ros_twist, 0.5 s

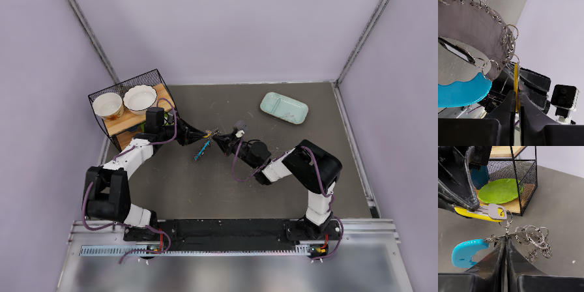R 326 53 153, 62 78 13, 79 -60 -16, 2. L 322 101 186, 39 -82 -42, 41 -25 88, 4. Camera -165 16 960, 49 3 -87, 0 -100 -3

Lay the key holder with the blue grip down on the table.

right_twist: {linear: {x: -0.005, y: 0.005, z: 0.001}, angular: {x: 0.00, y: 0.00, z: 0.01}}
right_gripper: {position: 0.000}
left_twist: {linear: {x: 0.000, y: 0.000, z: 0.001}, angular: {x: 0.00, y: 0.00, z: 0.00}}
left_gripper: {position: 0.000}
